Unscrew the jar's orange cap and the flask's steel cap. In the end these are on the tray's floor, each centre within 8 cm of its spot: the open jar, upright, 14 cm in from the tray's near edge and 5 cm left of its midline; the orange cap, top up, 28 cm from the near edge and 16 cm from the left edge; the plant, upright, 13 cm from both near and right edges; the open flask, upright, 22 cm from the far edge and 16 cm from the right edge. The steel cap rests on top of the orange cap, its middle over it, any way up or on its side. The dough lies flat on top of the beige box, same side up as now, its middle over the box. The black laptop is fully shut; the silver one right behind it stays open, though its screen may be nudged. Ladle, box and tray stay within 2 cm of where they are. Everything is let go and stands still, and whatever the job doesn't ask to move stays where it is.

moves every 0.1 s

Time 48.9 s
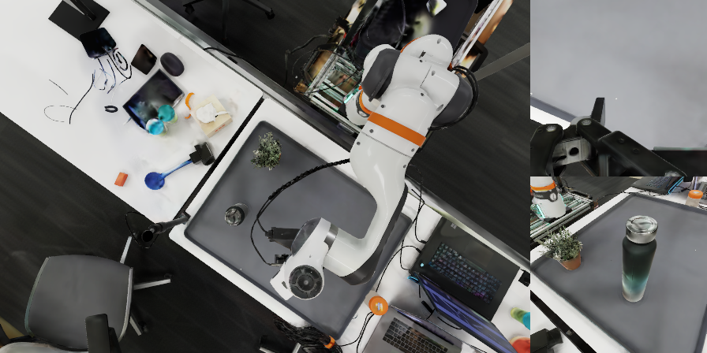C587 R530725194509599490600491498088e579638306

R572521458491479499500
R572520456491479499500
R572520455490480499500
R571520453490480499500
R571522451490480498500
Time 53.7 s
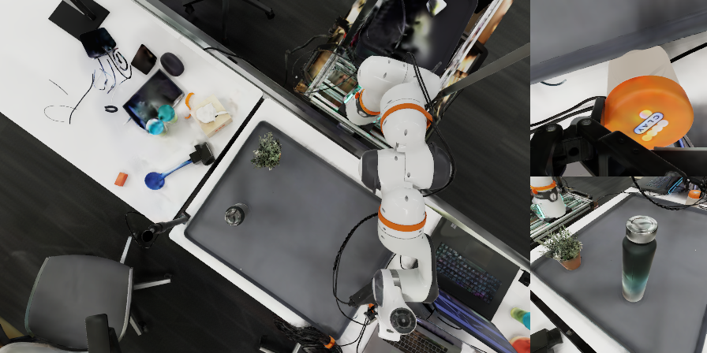C587 R614775138520595476581498559088e591676266

R501504486496501499500
R499501488497501499500
R499501488497501499500
R499501489497501499500
R500502491497501499500
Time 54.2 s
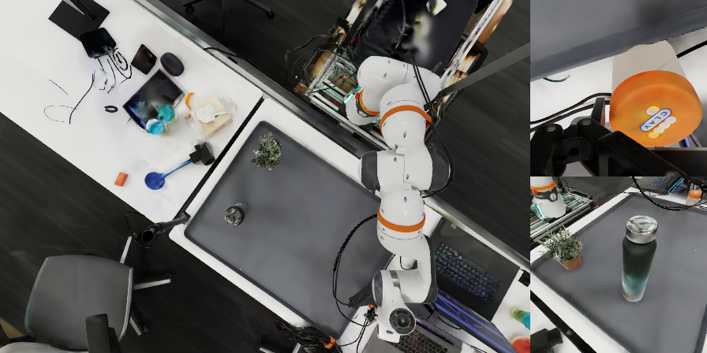C587 R614775136520595474581499558088e591678266

R501502494
R501501497
hold
hold
hold
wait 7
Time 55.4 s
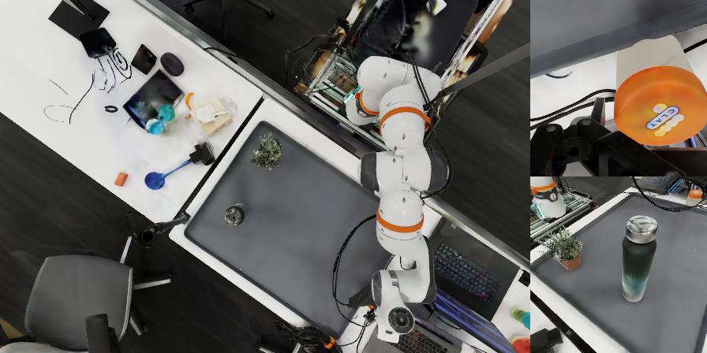C587 R614776134520594472582500558088e591679265

R501500502500500500465
R500500502500500500465
R501500502501500500468
R501500502501500500479
R500500502501500500483
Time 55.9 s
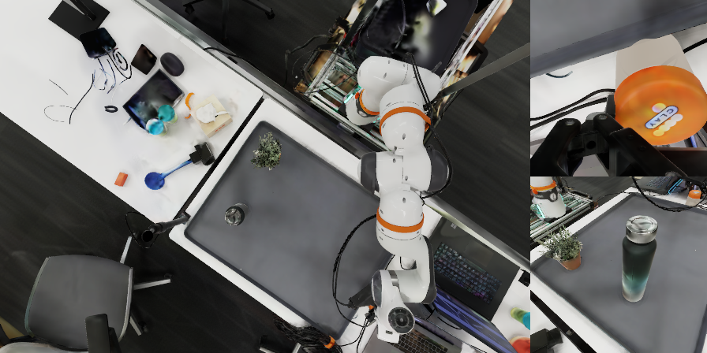C587 R614776134520594472582500558070e591678265

R500500502501500500483
R500500502501500500483
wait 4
R499487503
R498475505
R494461513
R490451522
R484459540501499500490
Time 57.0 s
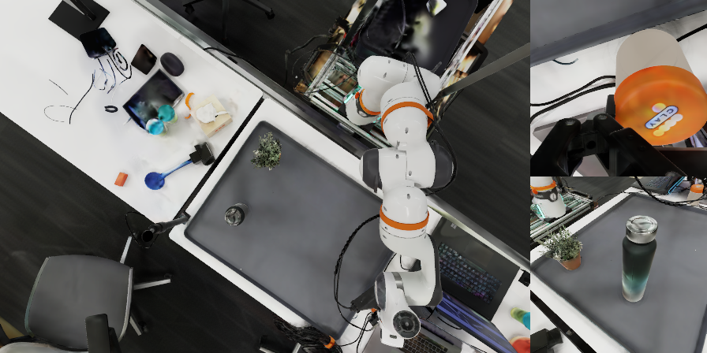C587 R613766136520594472582500558070e590673268

R478471554501498500490
R473486573501496500490
R469495584500495500490
R466499593499494500490
R464499598498494501490
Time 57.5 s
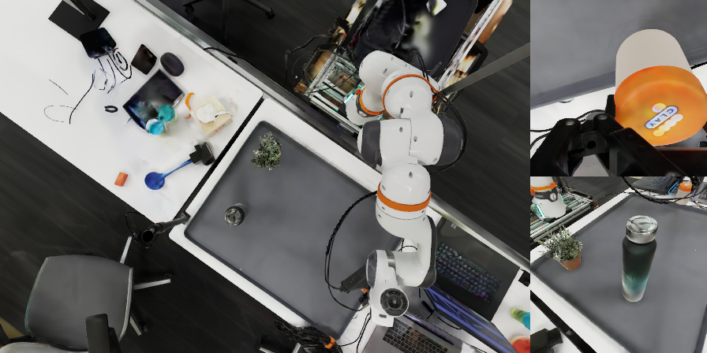C587 R603762159522594476580497560070e583654283

R464497599497494501490
R464495599497494502490
R464495597497494503490
R463494595496494504490
R462494592496494504490
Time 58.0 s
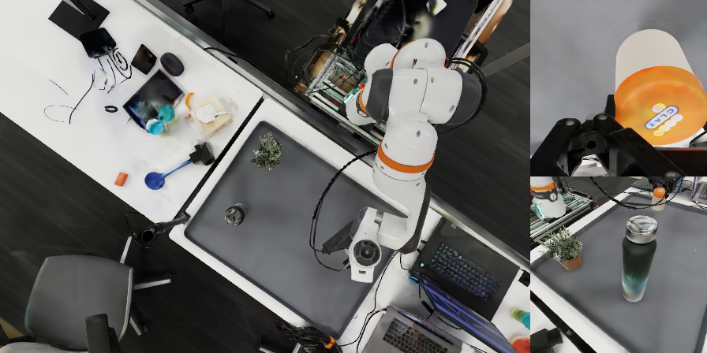C587 R590763193527594478576493564070e582638304

R461494590496494505490
R460494588496495506490
R461493587496494506490
R465491579497494506490
R468489571497494506490
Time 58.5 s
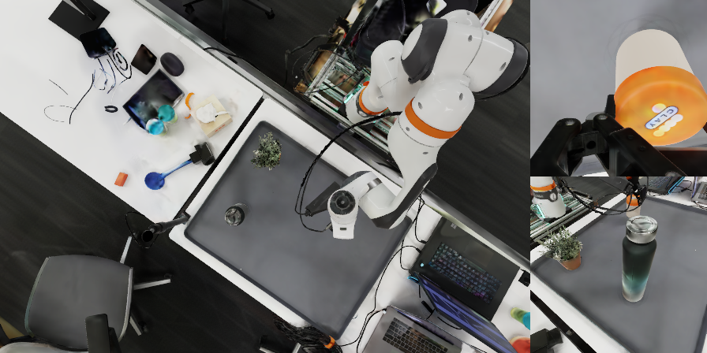C587 R576765226528593477574494567070e598629319

R473495556497494506490
R477502545497494505490
R485512527497495503490
R491519513497495502490
R494518500496496502490
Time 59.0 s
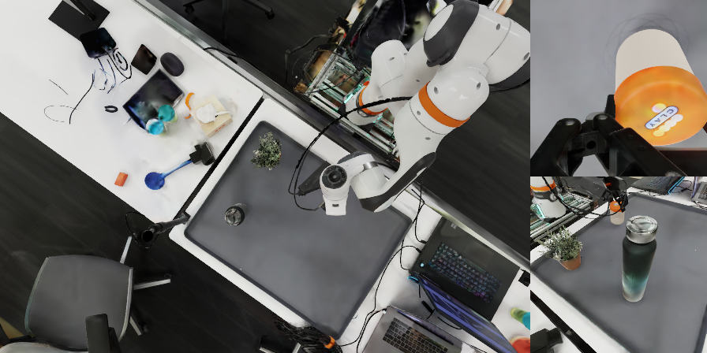C587 R571769243525595480572496569070e606627323

R494516492496497502490
R494514487495497501490
R494512485495497501490
R494508485495497501490
R494503485496498502490
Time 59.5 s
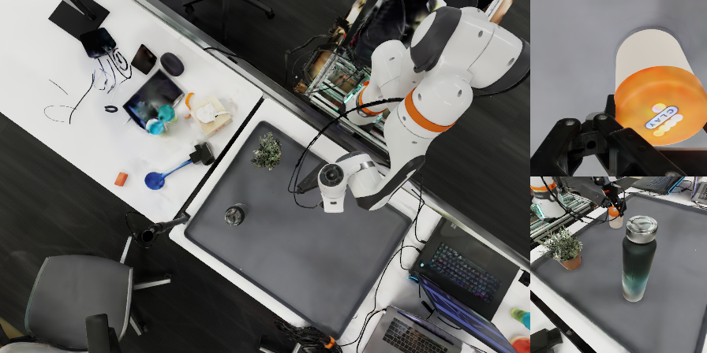C587 R571775245526594480571496570070e600628321

R494500484496498502490
R493498484496498502490
R493498484496498502490
R493498484496498502490
R493498484496498502490
R496498486496498501490
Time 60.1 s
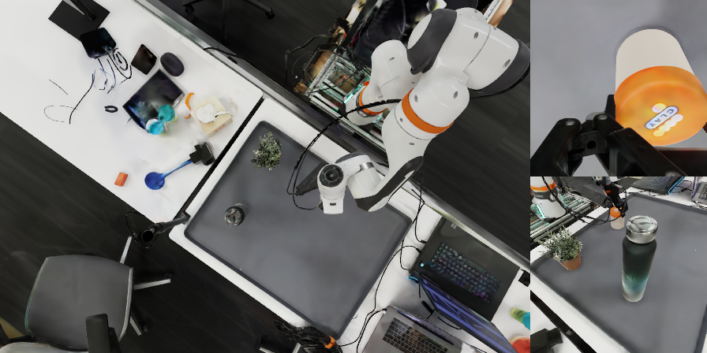C587 R569775242524594478571499571070e598628321

R500499492
R502500496
R502499500
R502499501
R501499502
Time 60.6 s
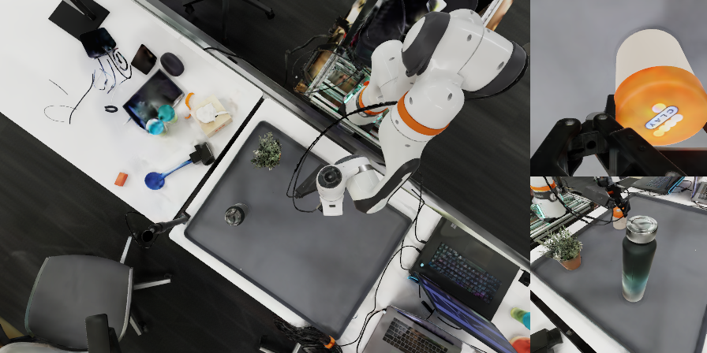C587 R569775240525594476570500572070e596629320

R501499502
R500499502
R500499503
R500499503
R500499503
R500499503
R500499503
R500499503
R501499503
R501500503
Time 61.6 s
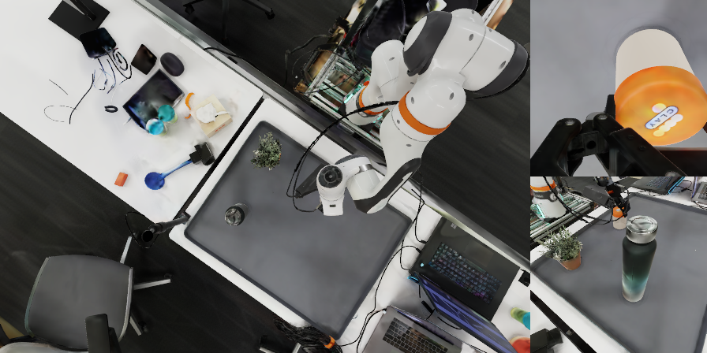C587 R569775240524594476570500571070e597629320

R501500502
R501500501501500500518
R501500500501500500518
R501500499500500499518
R501500500501500499510
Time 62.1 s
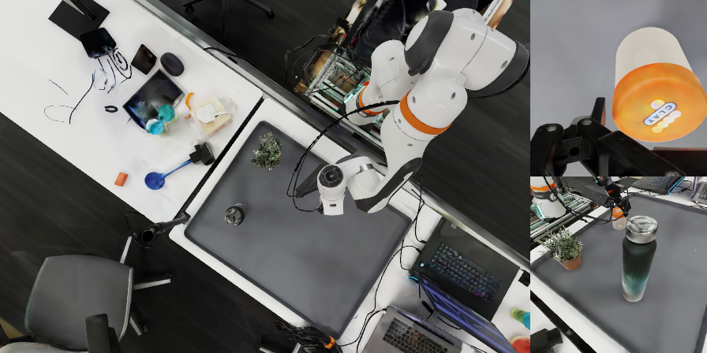C587 R569775241524594476570500571088e598628320

hold
hold
hold
hold
hold
hold
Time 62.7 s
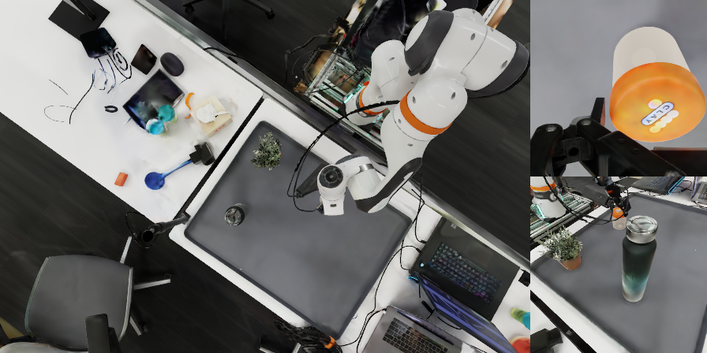C587 R569775241525594477570499572088e598628321

hold
R498489499502507500500
R498479499505514499500
R497474499508521500500
R496473500510525500500
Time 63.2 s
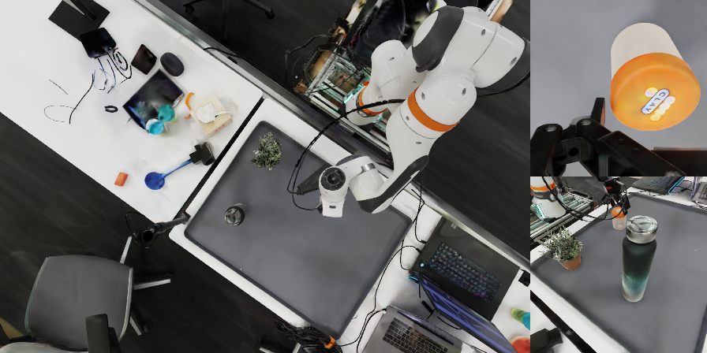C587 R569771241523595479579494561088e602628322

R497480501512532501500
R498488501514537501500
R499494501516544502500
R498497502516549503500
R497498501515553504500
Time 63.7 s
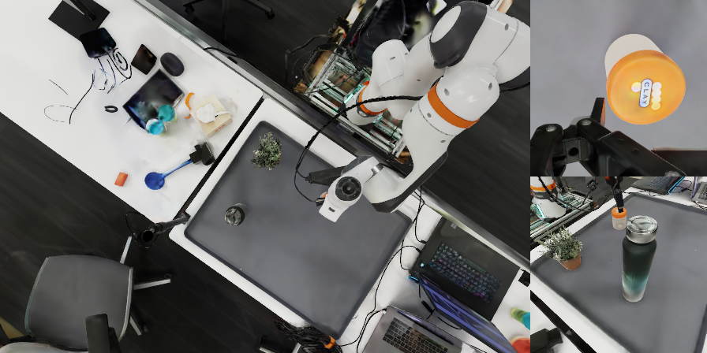C587 R569767242513599489599488512088e610628323

R496497500514554505500
R496496499512550506500
R496496498510545506500
R496506498507535505500
R497516497504527504500
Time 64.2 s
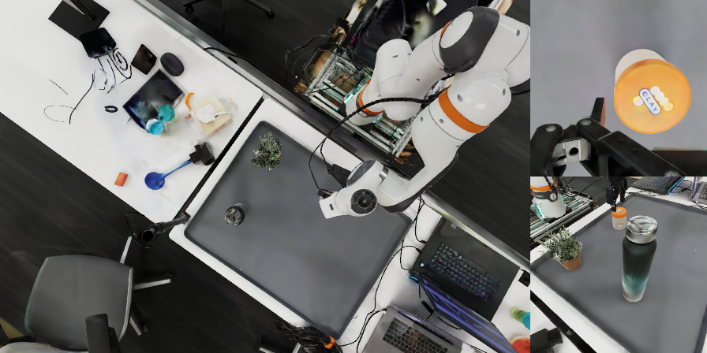C587 R567767243502600500589499455088e614628321

R498520496502516502500
R500521492499509500500
R502516488496504499500
R504510486495501498500
R500500500500500500500
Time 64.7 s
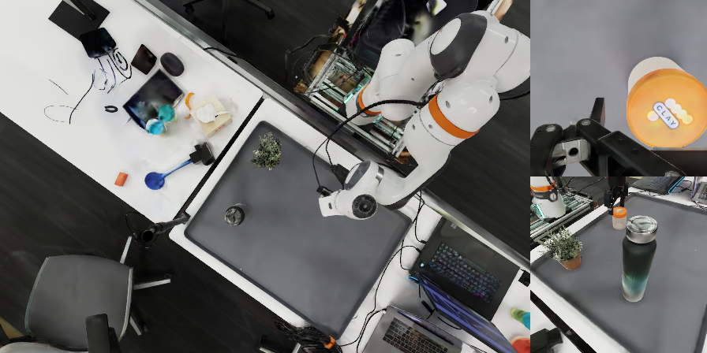C587 R566771244498600505584504446088e610629319

hold
hold
hold
hold
hold
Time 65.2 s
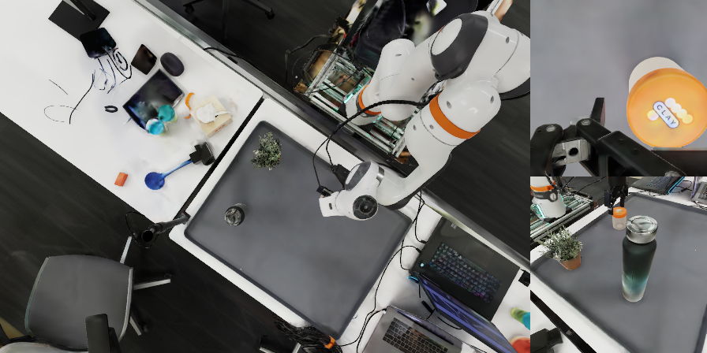C587 R566771245498600506584505446088e611629319

hold
hold
hold
hold
hold
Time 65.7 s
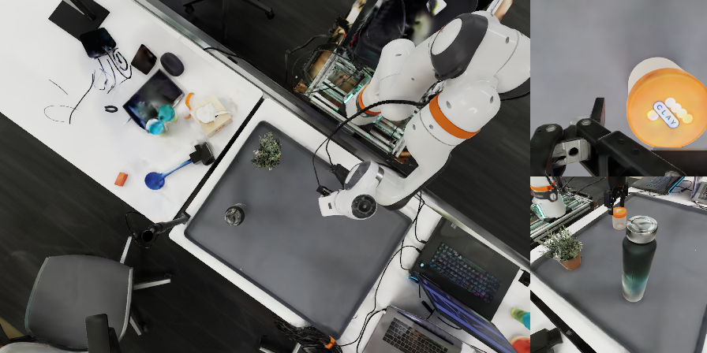C587 R566771245499600506584504446088e611629319

hold
hold
R501494498
R501488496498500500500
R503487492496500499500
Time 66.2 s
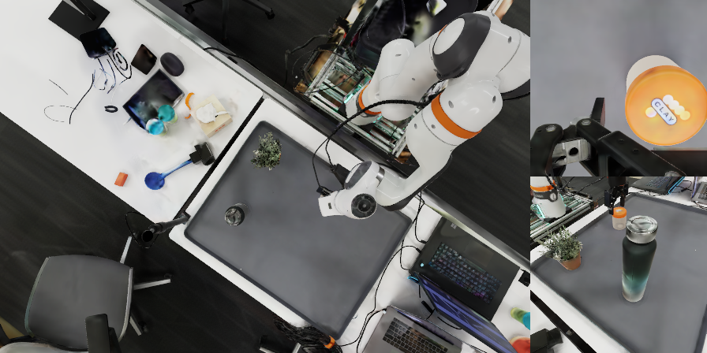C587 R566770244500600504584502446088e612629319

R505487490495499499500
R505491493496499499500
R504495497
R502497499
hold
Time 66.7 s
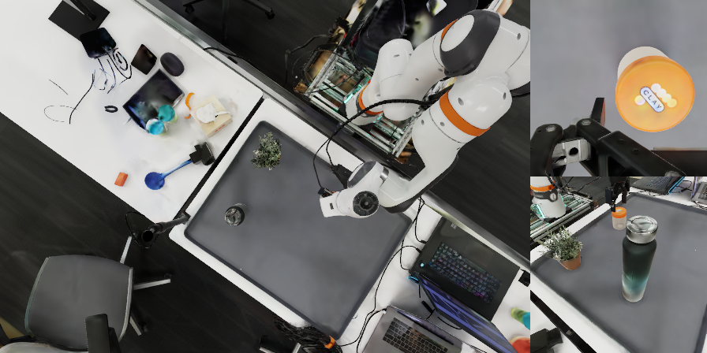C587 R567768242500600500585500447088e615629320

hold
hold
hold
hold
hold
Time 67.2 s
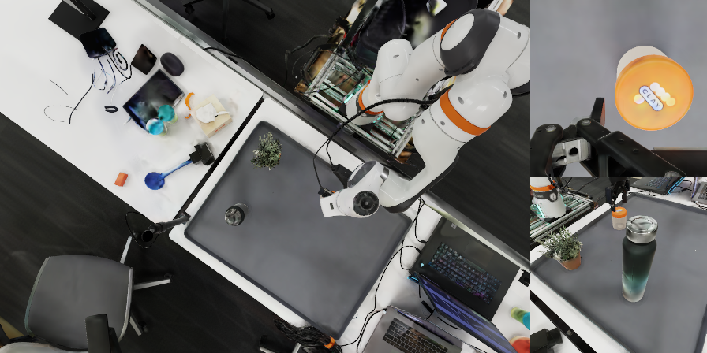C587 R567767242500600499585499447088e615629321

hold
hold
R501506501
R502512501501500500500
R502516500
R501518498
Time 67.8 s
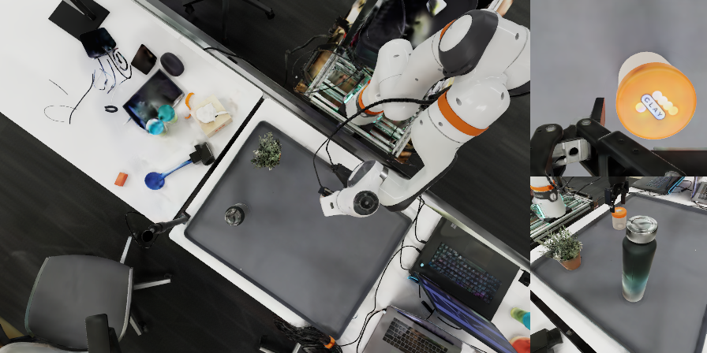C587 R568769243500600501586501448088e614629320

R500518496
R500518494
R501513493
R502508492498502499500
R503504491498502499500
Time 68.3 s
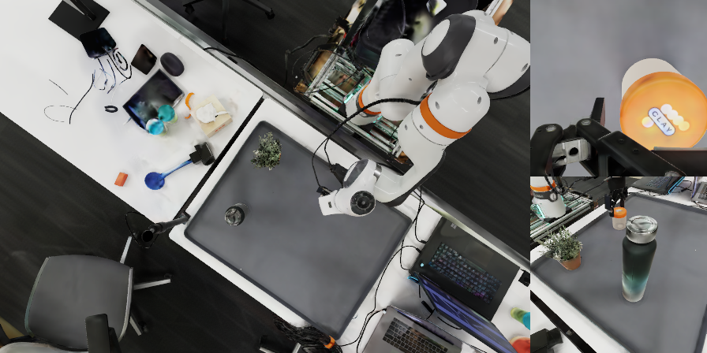C587 R567774244500600502586501448088e606629319

R502502491498502500500
R501501491
R500501491498502500500
R500500493
R500500495
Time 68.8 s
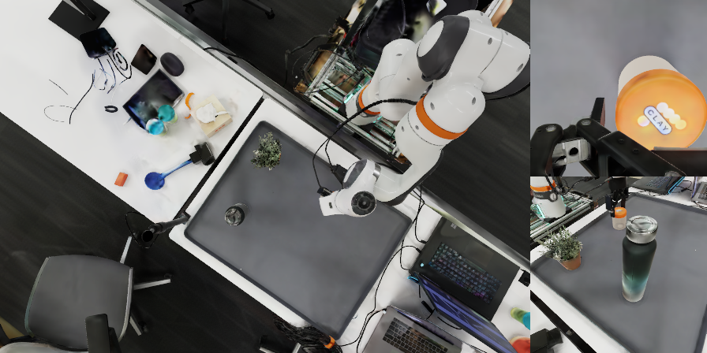C587 R568774243500600501585501447088e604629319

R500499496
R500499497
R500499498
hold
hold
